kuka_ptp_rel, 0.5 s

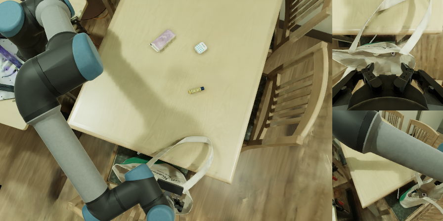R joints -222 -31 53 -108 -85 -131, 706 -417 84, -1 13 -99, 100 -2 -1, 85. Camera 681 -322 1119, -7 21 -97, 95 31 0

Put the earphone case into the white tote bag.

PTP_REL {A1 -0.02, A2 -0.29, A3 -0.20, A4 0.50, A5 0.00, A6 -0.02}
GRIP(85.0)
